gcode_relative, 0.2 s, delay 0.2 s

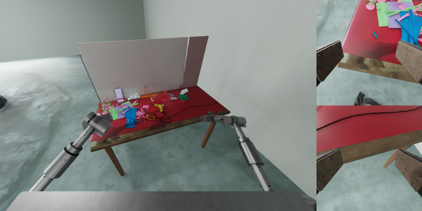R 730 -398 89, 73 1 -68, 1 -100 0, 78. L 572 384 204, 57 31 -76, 49 -87 1, 78. Base. Camera 80 -1 754, 78 1 -63, 0 -100 -1

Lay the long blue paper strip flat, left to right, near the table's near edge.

M100 (base) 9.7 -2.0 -1.0
